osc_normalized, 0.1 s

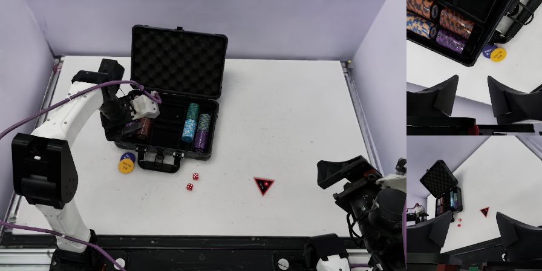R 134 -296 303, 94 -7 -34, -27 -77 -58, 91. L 362 252 125, 16 -17 -97, -95 -28 -11, 62. Camera -164 9 954, 52 -1 -85, 0 -100 1

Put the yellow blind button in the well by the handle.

[0.000, 0.000, 0.000, 0.000, 0.000, 0.000, -1.00, -0.082, 0.007, -0.001, -0.100, -0.050, 0.195, -0.35]
